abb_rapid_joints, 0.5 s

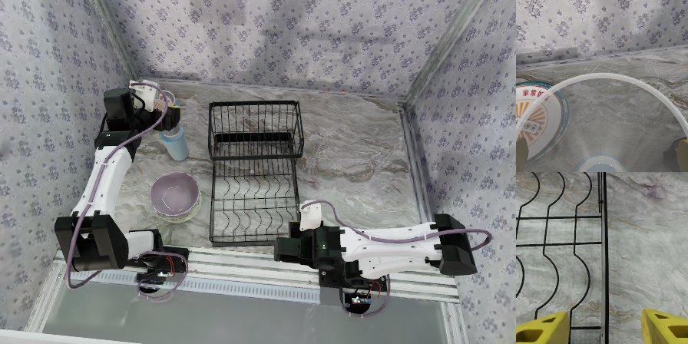R joints 91 61 37 -59 44 80, 115 -139 110, 70 9 -71, 13 -99 0, 40. L joints 7 68 57 -16 18 10, 384 313 267, 88 -17 -43, -20 -98 -1, 84. Camera -195 -22 947, 49 3 -87, 9 -100 1
T_ROB_R: MoveAbsJ [90.6,61.4,37.5,-59.3,44.1,80.4], vmax, fine, tool0;
T_ROB_R: g_MoveTo 39.7;
T_ROB_L: MoveAbsJ [7.5,67.7,57.0,-15.6,18.5,9.5], vmax, fine, tool0;
T_ROB_L: g_MoveTo 83.7;

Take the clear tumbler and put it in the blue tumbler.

T_ROB_R: MoveAbsJ [90.6,61.4,37.6,-59.3,44.1,80.4], vmax, fine, tool0;
T_ROB_R: g_MoveTo 38.6;
T_ROB_L: MoveAbsJ [7.4,68.5,43.1,-1.0,18.2,9.6], vmax, fine, tool0;
T_ROB_L: g_MoveTo 68.7;
